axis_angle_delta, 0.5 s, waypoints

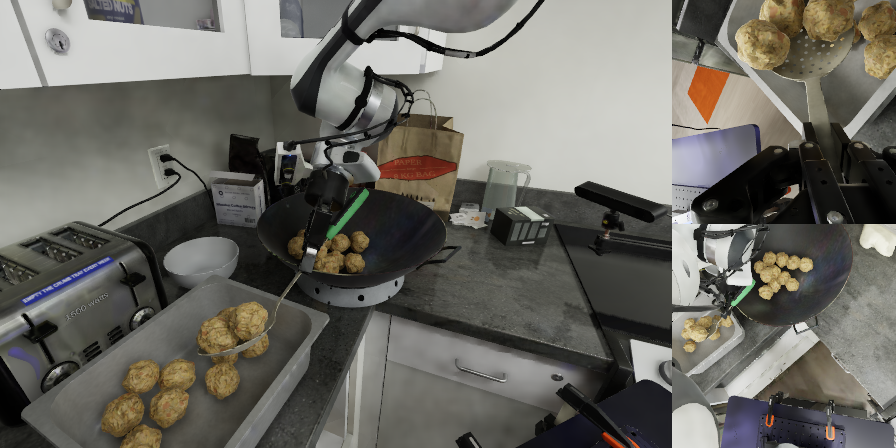R 475 205 180, -53 51 -68, 73 -13 -67, 17. Camera 47 362 492, 80 -39 -46, -44 -90 1

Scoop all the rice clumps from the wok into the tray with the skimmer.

position: 0.3 2.0 0.1; rotation: -0.36 0.78 -0.51 21.1; gripper: 0.0
